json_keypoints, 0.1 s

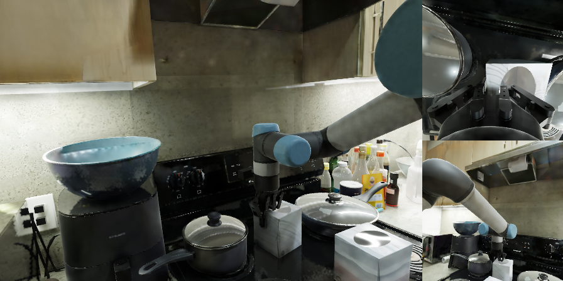R 666 -69 100, 1 0 -100, 1 -100 0, 27. Camera 158 466 484, 82 -55 -17, -57 -82 -6
{"arm": {"points": [665.2, -68.9, 220.4, 665.7, -45.8, 100.3, 666.2, -92.6, 100.5]}}

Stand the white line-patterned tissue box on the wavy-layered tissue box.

{"arm": {"points": [665.7, -70.9, 220.0, 666.2, -47.8, 99.9, 666.7, -94.6, 100.1]}}
